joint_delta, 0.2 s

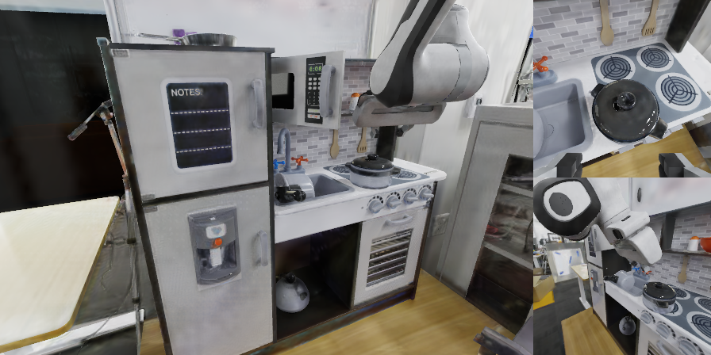R joints -15 9 -13 -137 2 178 45, 527 -280 173, 45 -27 -85, -49 -87 2, 54. Camera 120 332 290, 81 -49 -33, -52 -85 -3

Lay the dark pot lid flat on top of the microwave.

R478589520576534542508501
